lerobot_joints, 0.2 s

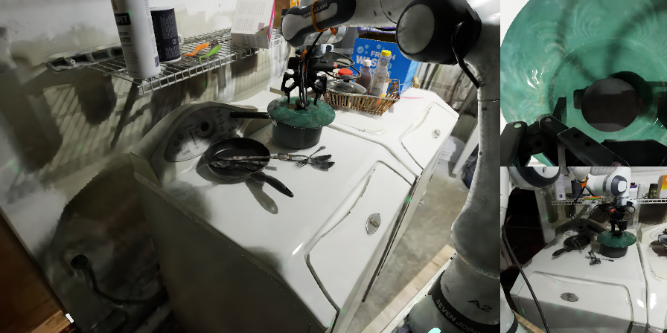R joints -13 27 -5 -84 2 112 28, 665 -197 132, 0 0 -100, 70 71 0, 84. Camera 14 523 541, 65 -49 -58, -60 -80 1
{"j1.pos": -13.0, "j2.pos": 26.7, "j3.pos": -4.5, "j4.pos": -84.1, "j5.pos": 1.7, "j6.pos": 111.6, "j7.pos": 28.2, "grip.pos": 100}

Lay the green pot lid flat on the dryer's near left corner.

{"j1.pos": -12.9, "j2.pos": 26.2, "j3.pos": -4.6, "j4.pos": -84.6, "j5.pos": 1.4, "j6.pos": 111.6, "j7.pos": 27.9, "grip.pos": 100}
